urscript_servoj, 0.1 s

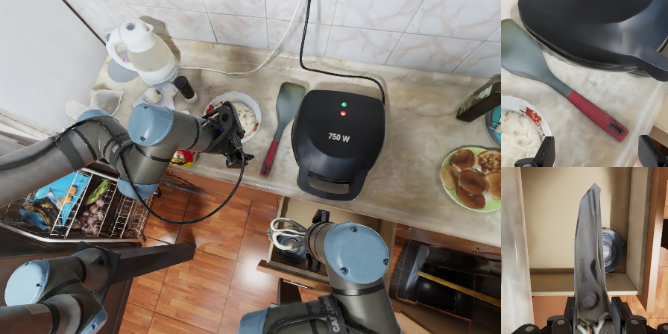R joints -64 -61 -138 -68 94 116, 295 -328 150, 0 7 -100, -100 0 0, 35. L joints -114 -104 -108 -32 76 29, 496 -102 178, 27 -42 -87, -84 -55 0, 75. Camera 294 -250 814, 22 18 -96, 25 -96 -13
servoj([-1.1196, -1.0610, -2.4165, -1.1862, 1.6472, 2.0238]) # right
rq_move(153) # right
servoj([-1.9982, -1.8205, -1.8888, -0.5607, 1.3246, 0.4996]) # left
rq_move(37) # left

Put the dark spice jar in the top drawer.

rq_move(255) # right
servoj([-1.8001, -1.8513, -1.8984, -0.5000, 1.3978, 0.3603]) # left
rq_move(35) # left
